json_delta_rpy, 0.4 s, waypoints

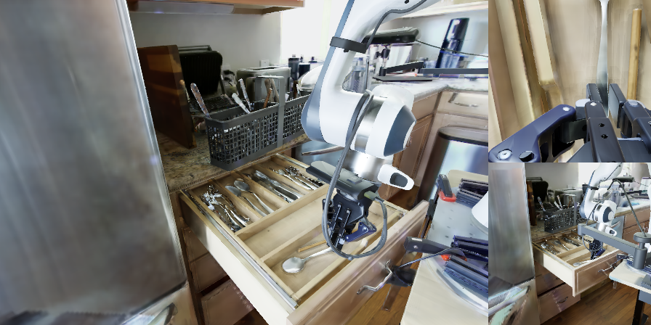R 280 235 -99, 8 35 -93, 91 -41 -7, 14. Camera 151 669 319, 60 -66 -44, -75 -66 -4

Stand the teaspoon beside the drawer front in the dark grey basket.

{"arm": {"position": {"x": 1.8, "y": -9.1, "z": 58.2}, "rotation": {"roll": -0.5, "pitch": -1.3, "yaw": 1.0}, "grip": 0.00}}
